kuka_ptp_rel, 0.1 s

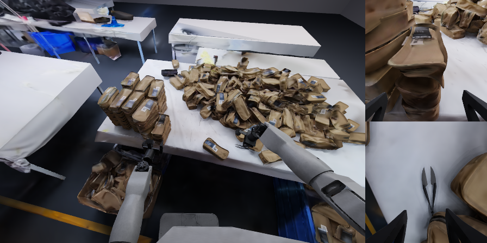R joints -26 -43 42 66 16 -31 58, 590 -386 94, 10 8 -99, 90 -44 5, 46. L joints -10 8 -1 -82 6 -5 11, 578 242 137, 96 -18 -23, -19 -98 0, 89. Torso joints -135. Base. Camera 161 59 926, 60 0 -80, 1 -100 0

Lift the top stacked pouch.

R: PTP_REL {A1 -0.96, A2 0.18, A3 0.95, A4 -0.96, A5 0.73, A6 1.17, A7 1.09}
R: GRIP(45.8)
L: PTP_REL {A1 0.11, A2 -0.18, A3 -0.01, A4 0.67, A5 0.00, A6 -1.25, A7 0.00}
